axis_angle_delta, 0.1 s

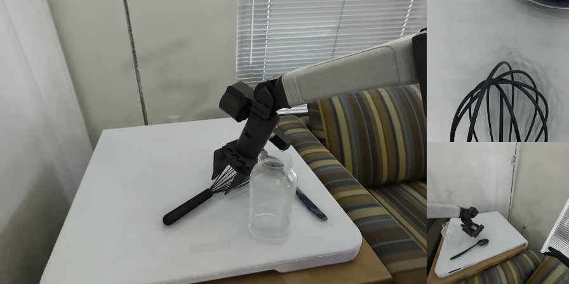R 597 132 33, 34 12 -94, -94 3 -33, 43. Camera 244 468 431, 64 -57 -51, -68 -73 -3

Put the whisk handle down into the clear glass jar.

position: 2.1 -1.8 8.0; rotation: -0.35 -0.92 0.17 9.0; gripper: 0.0
